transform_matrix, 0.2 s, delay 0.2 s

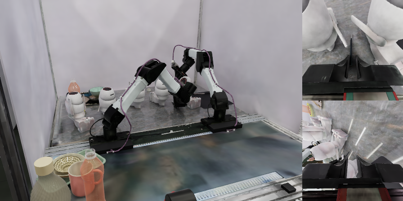R 469 -257 114, 8 69 -72, 38 -69 -62, 30. L 285 -175 18, 91 -13 -38, -15 -99 0, 21. Camera -951 423 584, 88 -30 -37, -32 -95 0
right matrix: 0.920 0.382 0.083 0.469 0.223 -0.688 0.690 -0.257 0.321 -0.617 -0.719 0.114; gripper: 0.030
left matrix: 0.380 -0.146 0.914 0.285 -0.060 -0.989 -0.133 -0.175 0.923 -0.004 -0.384 0.018; gripper: 0.021

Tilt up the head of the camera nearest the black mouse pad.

right matrix: 0.995 -0.015 0.103 0.438 -0.064 -0.869 0.491 -0.314 0.082 -0.495 -0.865 0.135
left matrix: 0.384 -0.160 0.909 0.280 -0.079 -0.987 -0.140 -0.175 0.920 -0.018 -0.392 0.017; gripper: 0.022
